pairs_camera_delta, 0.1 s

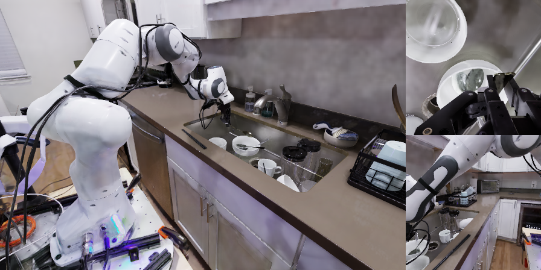R 151 -65 1161, 27 79 54, 35 -61 71, 18. Camera 458, -2 -89 -46

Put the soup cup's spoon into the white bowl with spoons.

position x=+12 y=+24 z=+27 rotation rx=+1.8 ry=+5.6 rz=+3.7 grip=-18
